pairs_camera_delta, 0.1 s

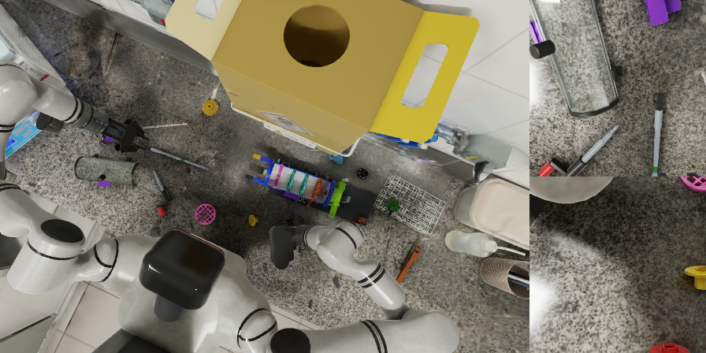R 55 171 902, -31 13 94, -8 -99 11, 30. L -342 -93 826, 34 23 91, 34 -93 10, 21. Camera 933, 0 -11 -99

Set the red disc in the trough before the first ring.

R: position x=+0 y=+0 z=+0 grip=-30 | L: position x=+1 y=-1 z=-1 rotation rx=+0.2 ry=+0.2 rz=-0.1 grip=+1
